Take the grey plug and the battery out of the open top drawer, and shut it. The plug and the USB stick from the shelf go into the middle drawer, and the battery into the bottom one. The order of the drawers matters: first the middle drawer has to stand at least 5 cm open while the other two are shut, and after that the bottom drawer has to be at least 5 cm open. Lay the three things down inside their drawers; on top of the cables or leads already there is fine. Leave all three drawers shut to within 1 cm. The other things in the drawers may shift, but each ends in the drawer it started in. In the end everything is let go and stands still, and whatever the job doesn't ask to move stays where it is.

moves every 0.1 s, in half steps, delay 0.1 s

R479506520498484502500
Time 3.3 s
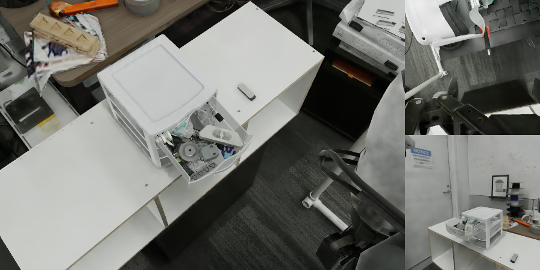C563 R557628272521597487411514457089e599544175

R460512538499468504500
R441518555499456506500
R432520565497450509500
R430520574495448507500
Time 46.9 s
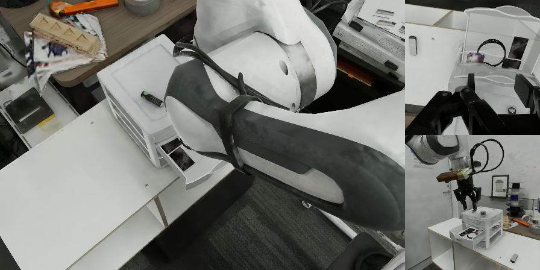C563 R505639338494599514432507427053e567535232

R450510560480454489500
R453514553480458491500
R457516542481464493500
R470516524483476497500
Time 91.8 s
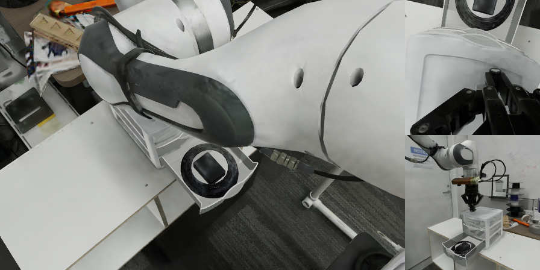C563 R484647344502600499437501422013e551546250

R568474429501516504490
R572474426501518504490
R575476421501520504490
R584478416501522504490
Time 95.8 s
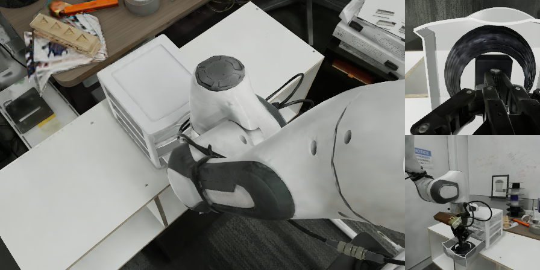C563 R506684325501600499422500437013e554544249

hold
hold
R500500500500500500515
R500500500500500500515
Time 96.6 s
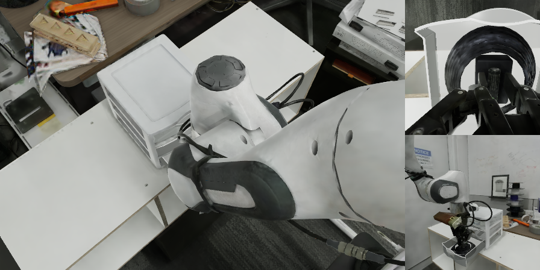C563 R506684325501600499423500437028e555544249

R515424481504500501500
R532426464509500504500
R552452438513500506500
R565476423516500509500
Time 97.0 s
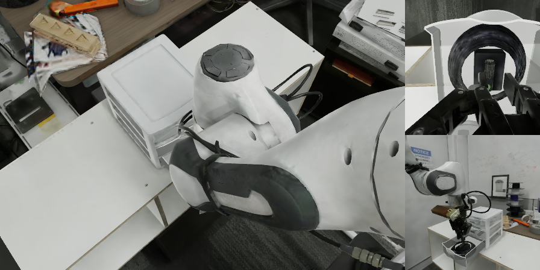C563 R507675324498600502423500437028e559540242

R562492428518500509500
R566496427520500509500
R566496427522500508500
R560494436520498509500
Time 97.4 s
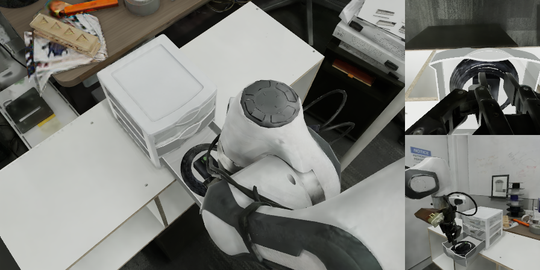C563 R515674313494599510422501437028e566535232

R556500439520500511500
R553508444522500510500
R538528463520498511500
R522544478518500509500
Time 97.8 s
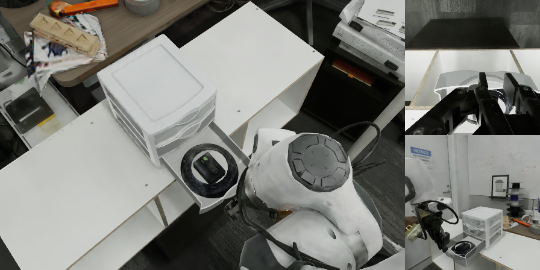C563 R522675305489598518423503437028e572533224

R504550499514500508500
R490556514511500506500
R471546534509502506500
R459534546509500506500
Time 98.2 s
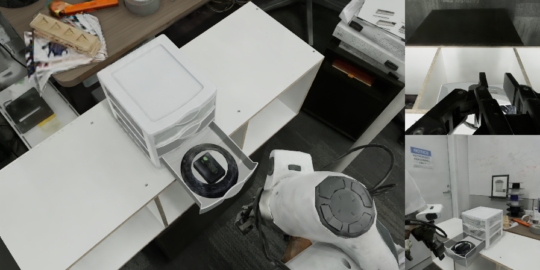C563 R526681302484595527423505437028e570533227

R442524563509498504500
R433516579507498505500
R427514590507500503500
R422514595505500503500
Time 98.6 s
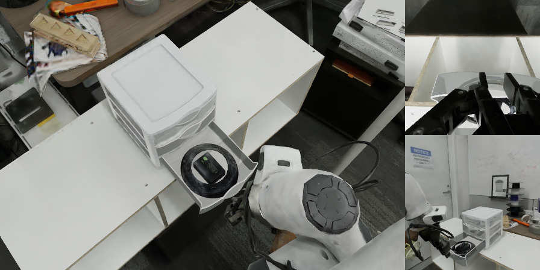C563 R521682307482594530422505437028e565535234

R418516596505500503500
R420518598505498503500
R425520591503500504500
R431522581
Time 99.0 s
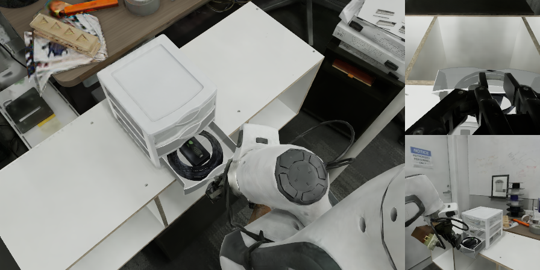C563 R510681321479592534423506437028e560539242

R439522568500500502500
R456522549
R460522540
R463520533
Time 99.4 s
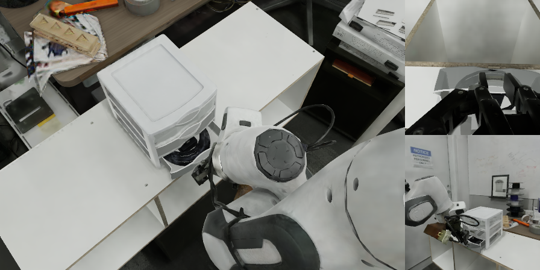C563 R504682329478591536423506437028e556542247

R465518533498502500500
R465516529
R466516526
R468518524498502500500
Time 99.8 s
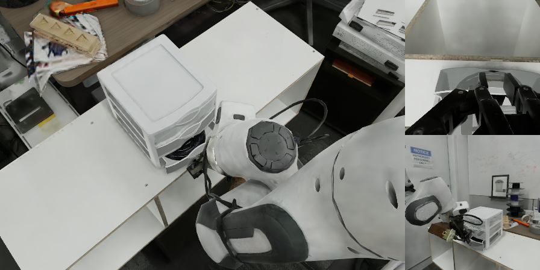C563 R502682333477590536423506437028e555544249

R470516524
R470516524
R473516521
R477516516
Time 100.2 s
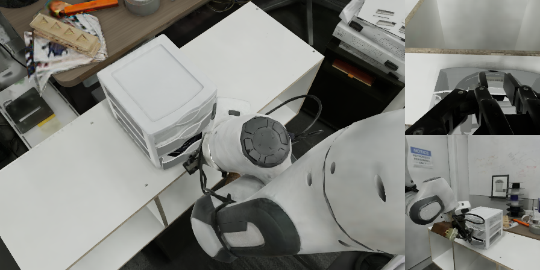C563 R499682335477590536423506436028e554545250

R482516511
R483516509
R485516507
R487514506
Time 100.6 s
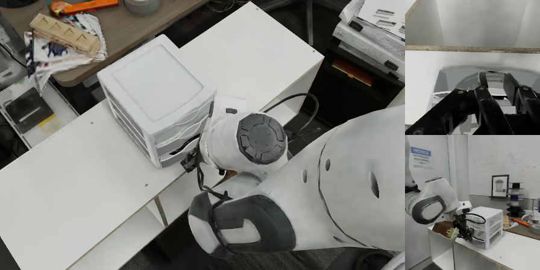C563 R499683336477590536423506436028e553545251

R491510506
R497506505
hold
hold
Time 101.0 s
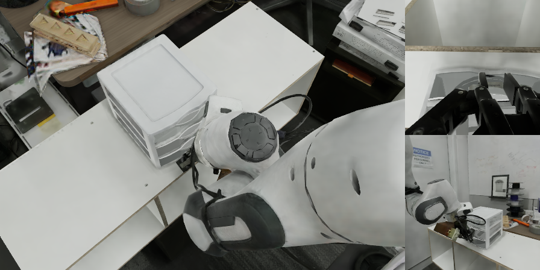C563 R496685337477591535422505437028e551547252

R504498499
R502496498
R502498498
R502498498
R502498498
R502498498
R502498498
R502498498
R518492478
R533488459
R541460448500500500517
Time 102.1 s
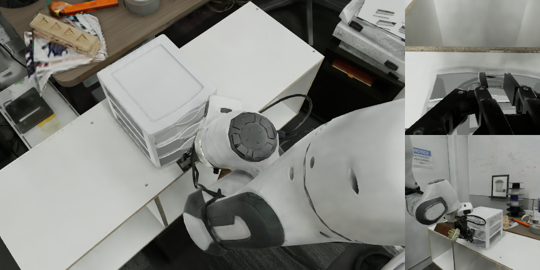C563 R497685336478591535422505437028e551546251

R543432446498500500517
R541408448498500498533
R541398446495500497523
R541394446493500497533
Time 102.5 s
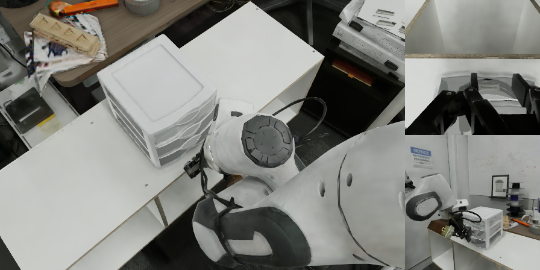C563 R502678331479592534422505438051e556541245

R538398440493500497524
R530426452495500497515
R522456466498500498506
R514482477
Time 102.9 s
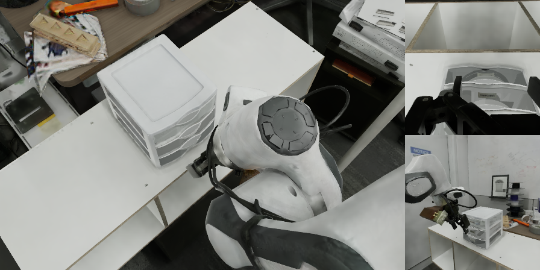C563 R506665325480593531422504438080e566535232

R509496484
R506502489
R504500491
R503496495
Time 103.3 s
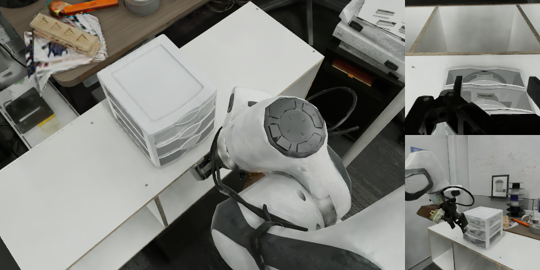C563 R507664323481593531421504438079e568534230

R502494498
R500494498
hold
hold
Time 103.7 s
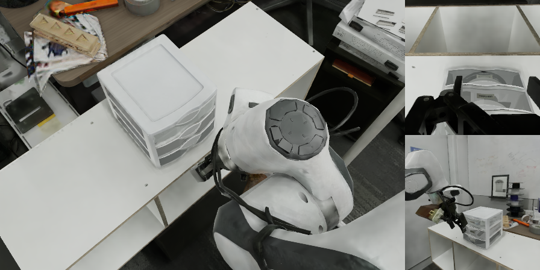C563 R507664323481593531422504438079e568534229

hold
hold
hold
hold
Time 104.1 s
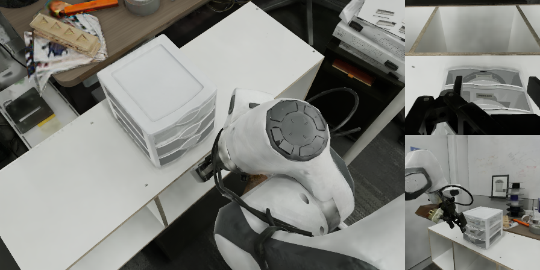C563 R507663323481593531422504438079e569534229

hold
hold
hold
hold
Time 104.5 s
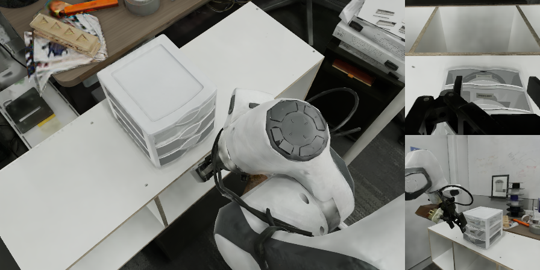C563 R507663323481593531422504438079e569534229

hold
hold
hold
hold
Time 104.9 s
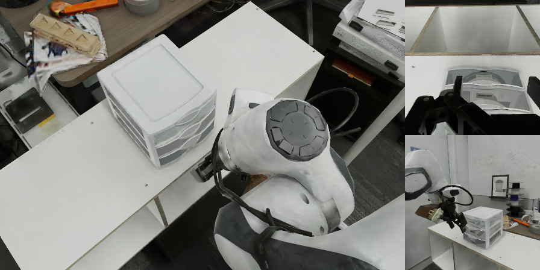C563 R507663323481593531422504438079e569534229

hold
hold
hold
hold
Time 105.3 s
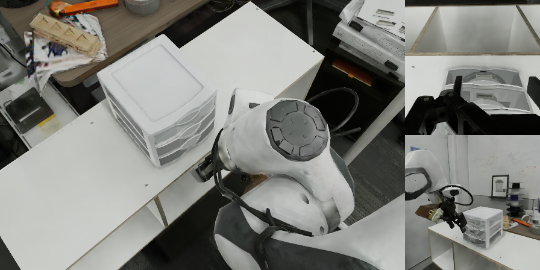C563 R507663323481593531422504438079e569534229

done
